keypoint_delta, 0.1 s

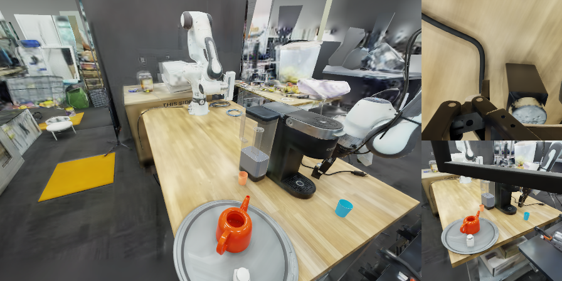R 497 494 591, -14 98 13, -68 0 -73, 72. Camera 531, 0 50 87, 100 -1 0

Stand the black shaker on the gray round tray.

R497503503497500496500499505
